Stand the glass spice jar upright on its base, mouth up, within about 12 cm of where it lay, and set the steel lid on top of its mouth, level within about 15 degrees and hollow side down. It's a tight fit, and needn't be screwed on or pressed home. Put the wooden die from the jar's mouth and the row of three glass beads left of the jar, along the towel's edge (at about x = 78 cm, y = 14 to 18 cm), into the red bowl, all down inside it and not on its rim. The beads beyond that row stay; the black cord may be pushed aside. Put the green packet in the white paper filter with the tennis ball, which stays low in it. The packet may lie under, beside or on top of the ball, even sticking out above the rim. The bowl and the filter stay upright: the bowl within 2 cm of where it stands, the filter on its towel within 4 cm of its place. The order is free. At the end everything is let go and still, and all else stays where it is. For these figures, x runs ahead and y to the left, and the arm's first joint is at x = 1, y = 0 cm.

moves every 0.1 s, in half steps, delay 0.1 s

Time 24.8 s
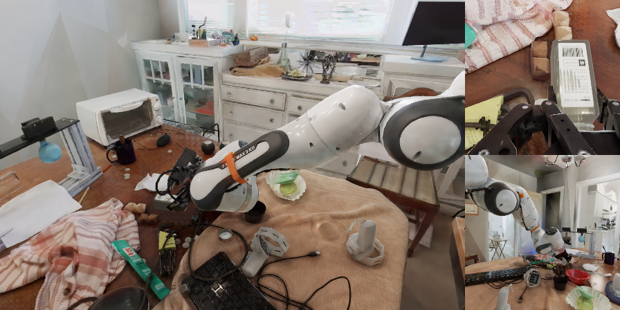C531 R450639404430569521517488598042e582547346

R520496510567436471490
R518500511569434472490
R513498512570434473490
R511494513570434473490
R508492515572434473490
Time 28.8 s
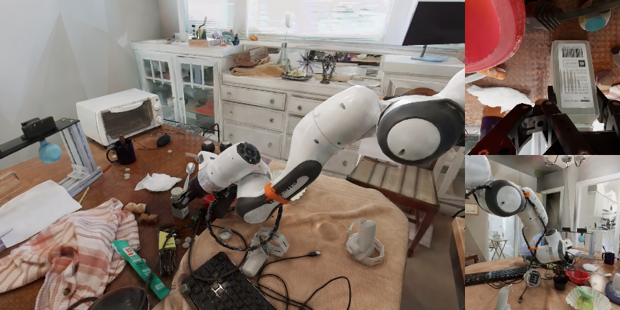C531 R455643409435571528461499408045e587550355

R502502501501502498516
R500500500500502500507
hold
hold
hold
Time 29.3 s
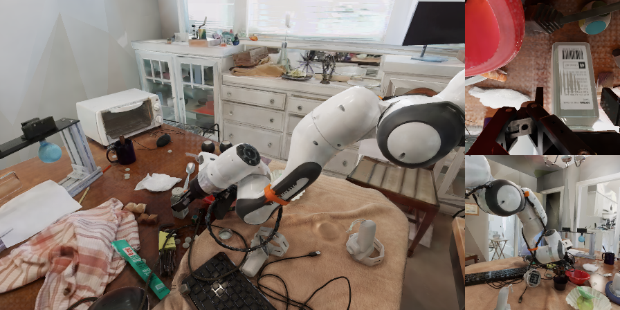C531 R455644409435571529459500409065e586550354

hold
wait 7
R515484492
R531468486
R547466476498496487500
R559470469493492473500
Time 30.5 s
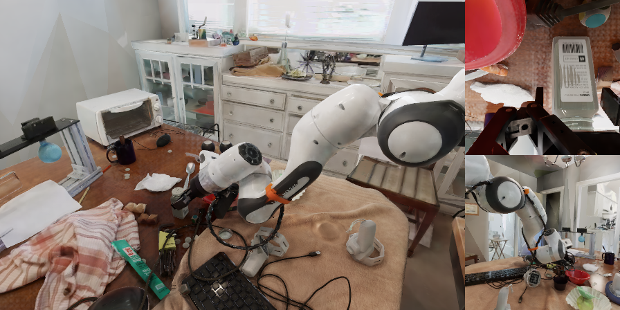C531 R456642409434569529459500409065e586547354

R558486467489488459500
R552502463485482450500
R545516459481476444500
R538526457477470441500
R528528462478472448500
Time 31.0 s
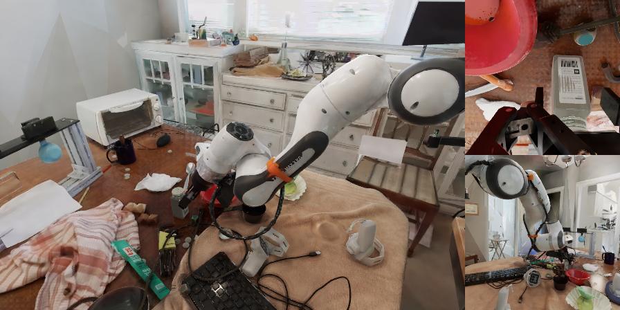C531 R463641406453586521463503407065e590536359

R515526471481474457500
R503524484486482475500
R496524493491488489500
R494524498495492496474
R494518500496492499474
